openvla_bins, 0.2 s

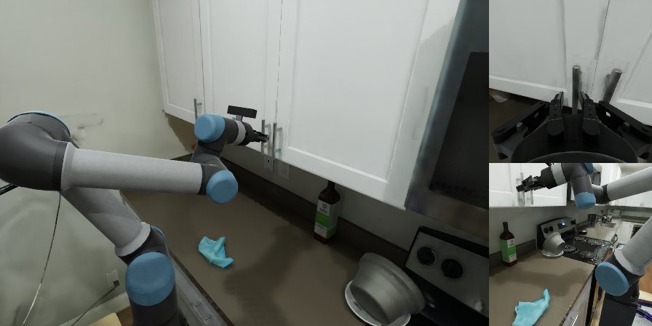R 55 -90 974, 53 1 85, 82 23 -52, 33. Camera 828, 0 -92 -40

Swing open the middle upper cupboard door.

119 130 123 119 123 132 97
